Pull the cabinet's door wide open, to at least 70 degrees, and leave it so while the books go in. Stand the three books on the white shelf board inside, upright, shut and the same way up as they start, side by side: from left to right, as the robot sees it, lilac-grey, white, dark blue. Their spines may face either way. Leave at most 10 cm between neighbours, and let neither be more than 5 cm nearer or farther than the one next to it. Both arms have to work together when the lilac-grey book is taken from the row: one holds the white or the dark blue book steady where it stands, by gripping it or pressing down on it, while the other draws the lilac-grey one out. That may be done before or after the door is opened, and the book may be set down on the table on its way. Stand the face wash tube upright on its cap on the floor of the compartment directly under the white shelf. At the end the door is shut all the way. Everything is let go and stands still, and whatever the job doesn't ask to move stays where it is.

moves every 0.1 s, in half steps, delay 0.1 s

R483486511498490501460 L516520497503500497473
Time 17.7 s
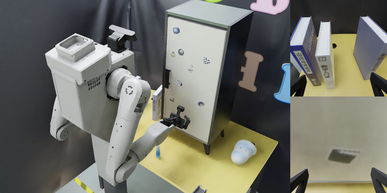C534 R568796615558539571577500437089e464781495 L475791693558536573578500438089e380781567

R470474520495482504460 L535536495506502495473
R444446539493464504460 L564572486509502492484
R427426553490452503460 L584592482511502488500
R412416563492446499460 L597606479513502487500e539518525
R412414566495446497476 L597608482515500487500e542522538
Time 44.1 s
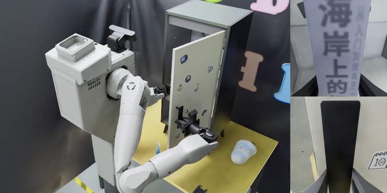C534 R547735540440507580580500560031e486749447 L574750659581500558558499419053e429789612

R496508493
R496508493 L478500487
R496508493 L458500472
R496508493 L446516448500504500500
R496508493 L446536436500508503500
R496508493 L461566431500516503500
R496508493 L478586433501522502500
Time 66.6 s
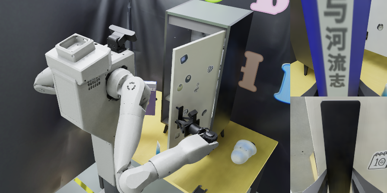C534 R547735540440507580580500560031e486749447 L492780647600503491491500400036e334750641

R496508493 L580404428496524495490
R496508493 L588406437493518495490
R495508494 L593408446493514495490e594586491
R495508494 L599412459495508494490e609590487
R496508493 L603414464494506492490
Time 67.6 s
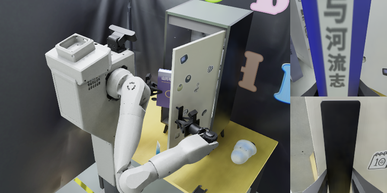C534 R547735540440507580580500560031e486749447 L534747628597503475475501403036e378777643

R496508493 L606442487495492497490e640538474
R495508494 L608444488493488495490e637534461
R495508494 L608448485493486495490
R496508493 L610460481495482497490
R496508493 L608462483495480497490
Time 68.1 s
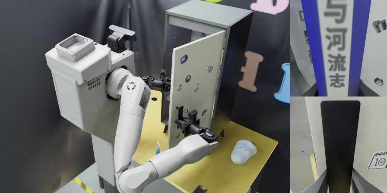C534 R547735540440507580580500560031e486749447 L558738628599503486486501401036e406784638

R496508493 L605468485493476495490
R495508494 L599478485495474497490
R495508494 L589498485495468497490
R496508493 L580514483496464498490
R496508493 L572526484495458497490
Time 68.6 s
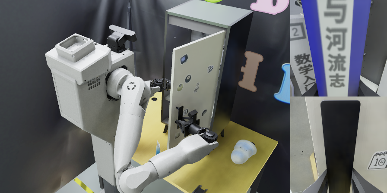C534 R547735540440507580580500560031e486749447 L580737629599502514514501401036e430786625

R496508493 L570534481495458497490
R496508493e496498498 L546516477495478497490e548492455
R495508494 L540512477496482498490
R495508494e496496498 L525494487499490496490e531490506
R496508493 L533510501499478498490
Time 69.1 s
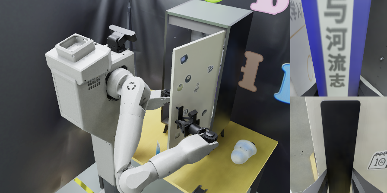C534 R547735540440507580580500560031e486749447 L591746630590502544544500410036e442785612

R496508493 L536516490499488498490
R496508493 L535524486499490498490
R496508493 L529522478e518490516
R495508494 L520522486e512492529
R496508493 L515516490
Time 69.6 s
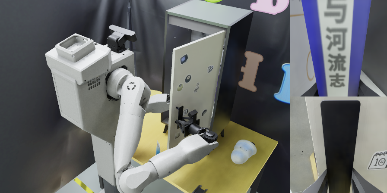C534 R547735540440507580580500560031e486749447 L597750631586500551551498414036e447784611

R496508493 L509516489
R495508494 L507516489
R495508494 L505516488
R496508493 L505516488
R496508493 L505516488
R495508494 L505514491
R495508494 L504510492
R496508493 L503510495
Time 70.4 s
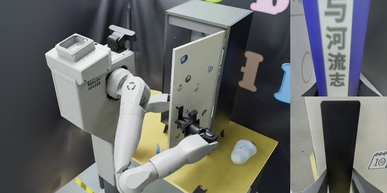C534 R547735540440507580580500560031e486749447 L598750631587499550550498413036e448783614

R496508493 L502508496
R495508494 L502506496
R495508494 L502506496
R496508493 L502506496
R496508493 L500506497
R495508494 L500506497
R495508494 L500504497
R496508493 L500504497
R496508493
R496508493 L502502499500500500519
R496508493 L500502500500500500519
R495508494 L500502500500500500517
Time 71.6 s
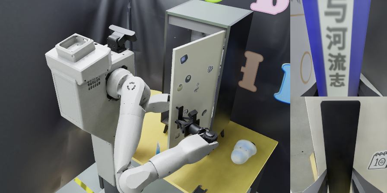C534 R547735540440507580580500560031e486749447 L599751629588501548548498412051e448783614

R495508494 L496492508
R496508493 L496492508
R496508493 L497494505
R495508494 L498496504
R496508493 L477498491
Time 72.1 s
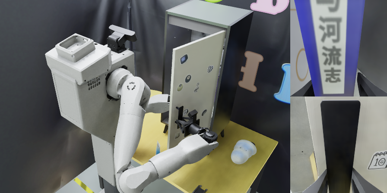C534 R547735540440507580580500560031e486749447 L598751629587501549549499413053e447783614

R496508493 L455498478
R495508494 L441514464500508500517
R495508494 L435542463501514502517
R496508493 L433566473503520503510
R496508493 L434580480501522504500
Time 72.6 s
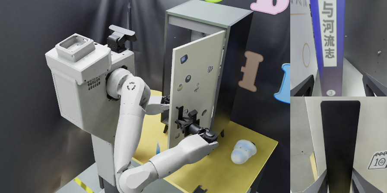C534 R547735540440507580580500560031e486749447 L588751622590498543543498410069e437786614

R496508493 L431588480501524504500
R495508494 L425588479501524504500
R495508494 L417588478501524507500
R496508493 L411590481499522508500
R496508493 L405590480499520508500
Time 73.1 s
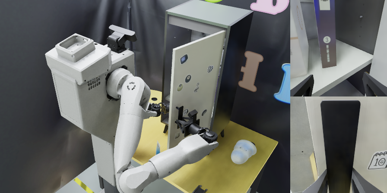C534 R547735540440507580580500560031e486749447 L571770615597501524524500403069e413789622

R496508493 L404592476501520510500
R495508494 L393598472499520511500e382484518
R495508494 L385600471499522511500e378478516
R496508493 L379606471499522511500
R496508493 L380608475502520512500
